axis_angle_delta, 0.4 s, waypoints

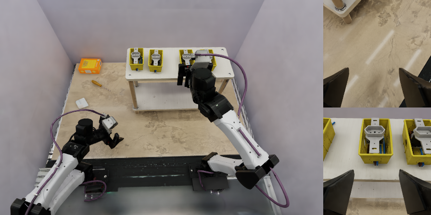R 339 -200 399, 98 -1 -20, -1 -100 1, 77. L 199 154 120, 52 -71 -47, -81 -59 0, 86. Camera -166 -26 983, 50 -6 -87, -7 -100 3

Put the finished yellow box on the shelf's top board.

right position: -0.1 0.0 0.2; rotation: 0.85 -0.33 -0.41 0.4; gripper: 7.8
left position: 0.0 0.0 0.0; gripper: 8.6
